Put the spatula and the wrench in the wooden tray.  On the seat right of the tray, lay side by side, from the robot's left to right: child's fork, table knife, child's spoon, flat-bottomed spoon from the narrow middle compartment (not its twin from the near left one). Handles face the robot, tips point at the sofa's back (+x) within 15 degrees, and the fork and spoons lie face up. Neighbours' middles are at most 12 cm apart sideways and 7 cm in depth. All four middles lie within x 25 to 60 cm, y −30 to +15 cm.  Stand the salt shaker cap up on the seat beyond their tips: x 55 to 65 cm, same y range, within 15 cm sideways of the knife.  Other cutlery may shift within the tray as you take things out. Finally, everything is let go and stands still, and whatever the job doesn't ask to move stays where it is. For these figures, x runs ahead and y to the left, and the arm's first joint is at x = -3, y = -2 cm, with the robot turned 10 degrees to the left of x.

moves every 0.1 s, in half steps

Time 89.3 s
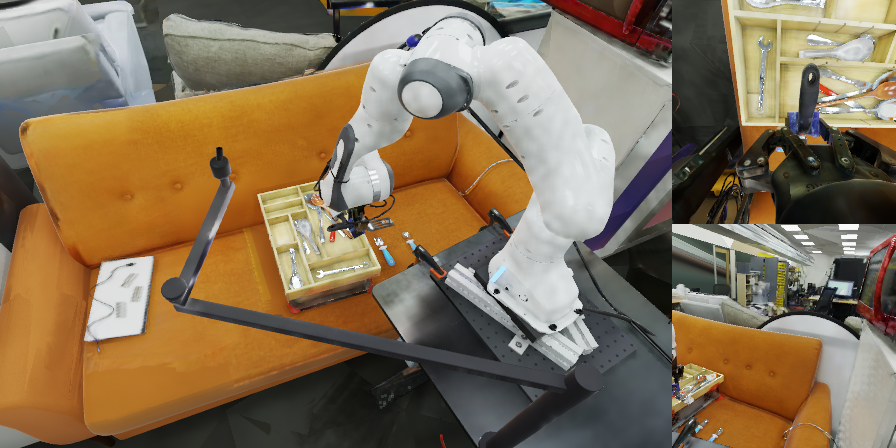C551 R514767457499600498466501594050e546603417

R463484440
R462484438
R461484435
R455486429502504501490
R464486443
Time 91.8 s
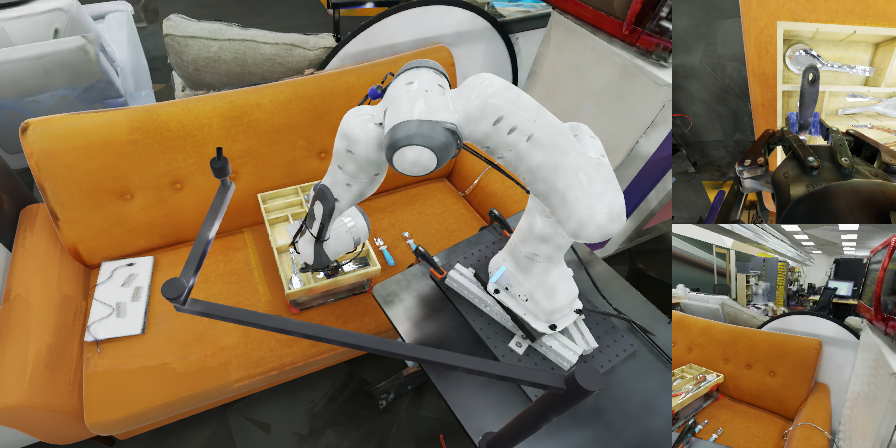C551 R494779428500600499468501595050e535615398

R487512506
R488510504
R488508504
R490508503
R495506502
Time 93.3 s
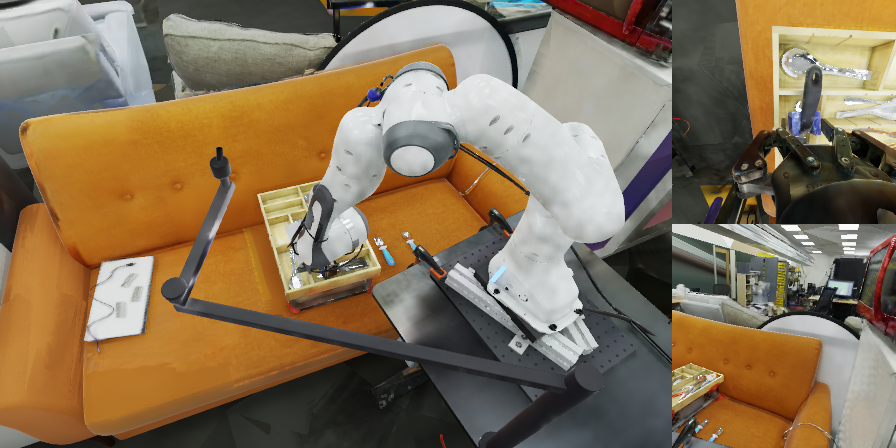C551 R492780429498600499469500595062e535616399

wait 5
R503468499
R502436501
R504410512500496500500
R509390521498492499500
R518408541496480500500
R525434561494468500500
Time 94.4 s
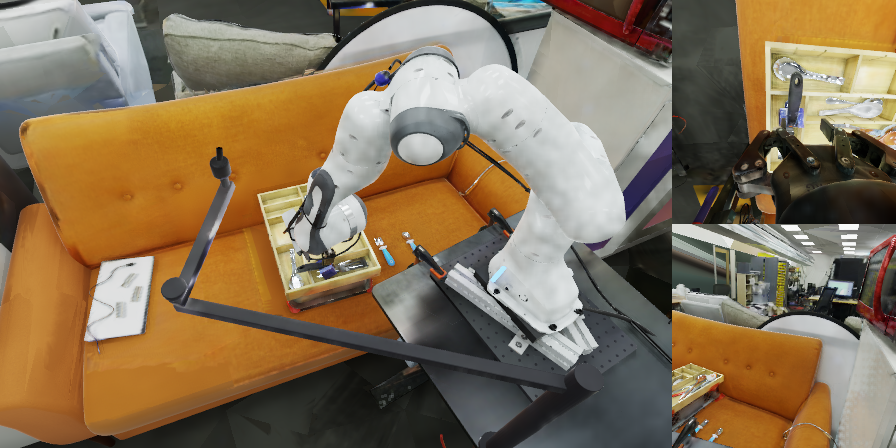C551 R490769434495600501464498593062e538610400

R529460567494466500500
R530478578492462499500
R523486578492460499500
R513488572491462501500
R505488575490460503500
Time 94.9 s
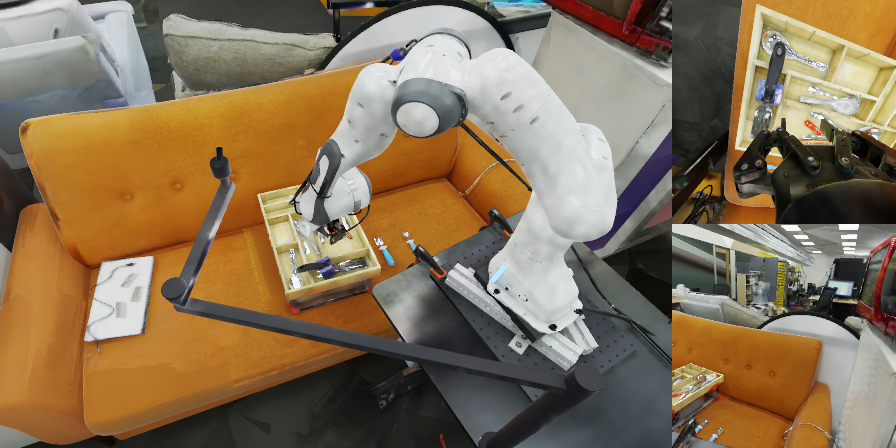C551 R494767451494600498444498583062e542607413

R502492576490458503500
R501496574490460503500
R502500578493460502500
R500506582493458502500
R501508575493460502500
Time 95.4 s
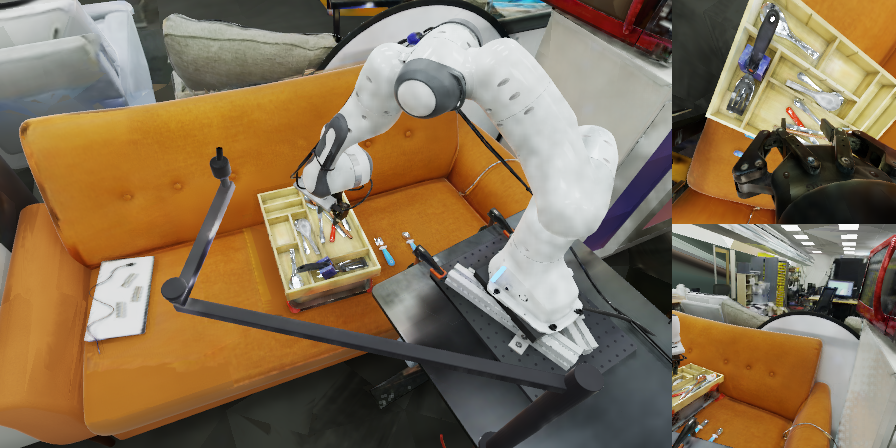C551 R494765467492599493425498566062e547609425

R501510580493460502500
R501512584493460502500
R501512580493460502500
R501512584493460502500
R501512586493458502500
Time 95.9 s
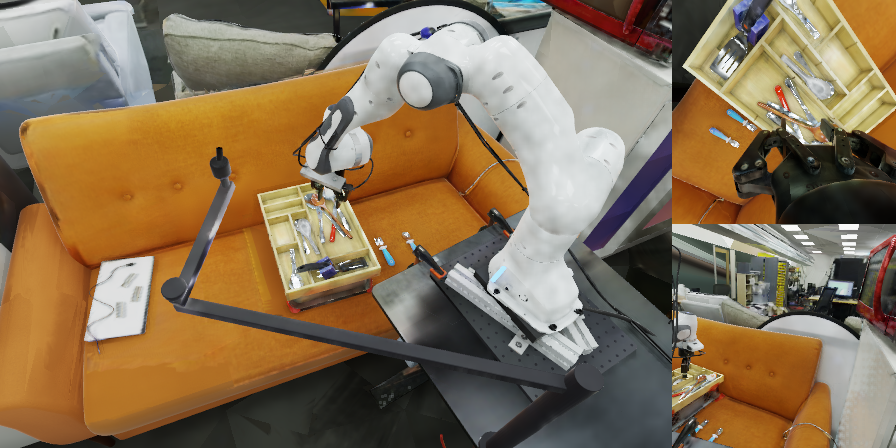C551 R495766483491599489412497547062e552614435

R500512582494460500500
R500514584494460500500
R501514586496458500500
R500516582496460500500
R501516586496460500500
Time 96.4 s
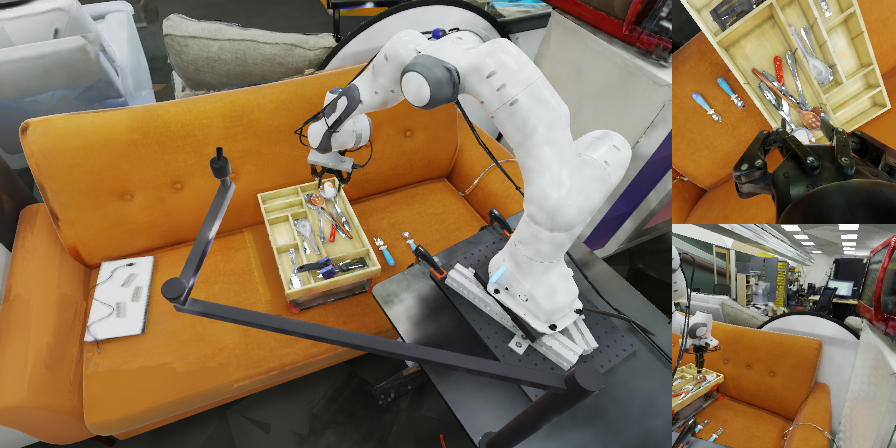C551 R495766500491598485403495524062e556621444

R501516586494460500500
R500516582494462500500
R499516562496472499500
R500516554497476497500
R500516543498478495500
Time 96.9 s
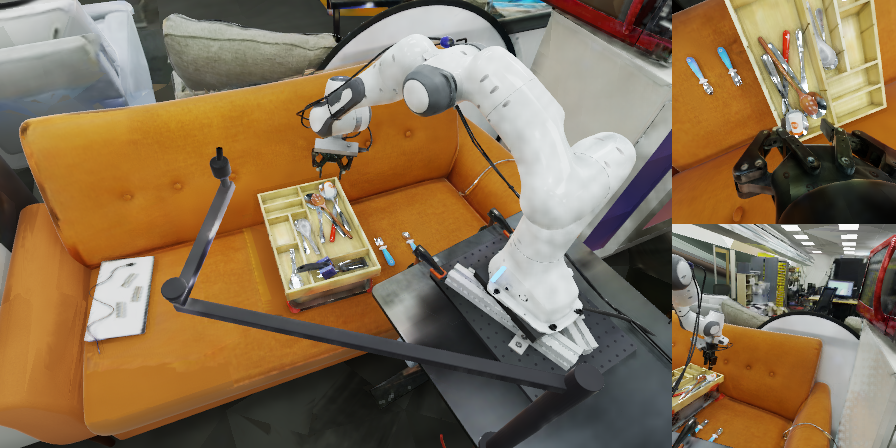C551 R495767513491598481400492506062e560631450

R500514539498478495500
R501512535500482496500
R503512531500484496500
R505512526498486495500
R506510524498488493500
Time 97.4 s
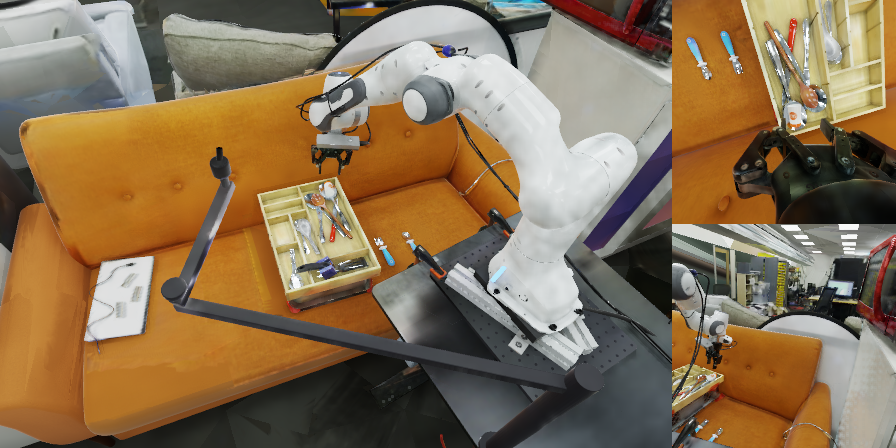C551 R495768519491597479401490496062e561638452

R506510522498488493500
R506508522500488494500
R506508517500490494500
R506508511498492493500
R507508505498494493500
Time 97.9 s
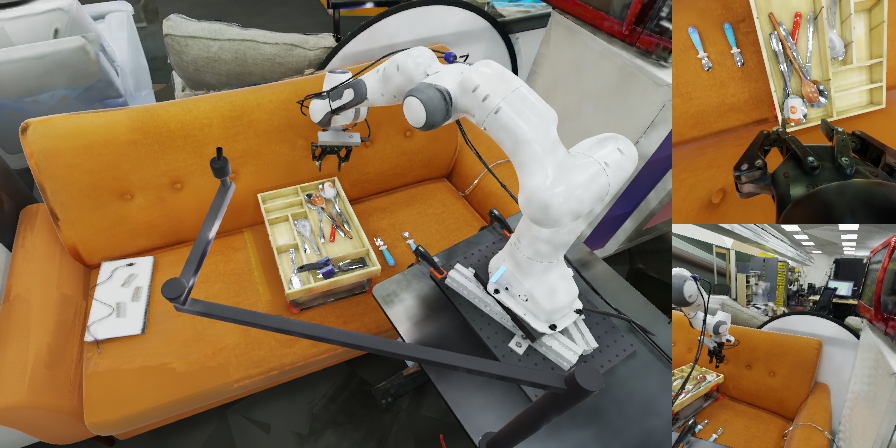C551 R495768522491597479401489492062e562643453

R508508501499496491500
R509506499501496492500
R510506497501498492500
R505504498500498494500
R503502497
